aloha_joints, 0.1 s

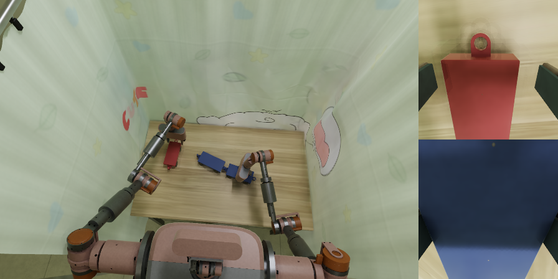R joints 128 -96 -102 -69 11 102 122, 471 -145 36, 4 15 -99, -96 27 0, 72. L joints -136 -102 114 -46 -10 93 -19, 624 240 73, -1 -1 -100, -10 -99 1, 78. Camera 24 -4 1399, 43 3 -90, 8 -100 1
[-2.371, -1.774, 1.991, -0.810, -0.177, 1.615, -0.339, 1.00, 2.228, -1.680, -1.785, -1.200, 0.188, 1.785, 2.133, 0.93]

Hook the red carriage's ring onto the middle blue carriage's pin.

[-2.369, -1.760, 2.026, -0.806, -0.202, 1.603, -0.347, 1.00, 2.228, -1.680, -1.785, -1.200, 0.188, 1.785, 2.133, 0.70]
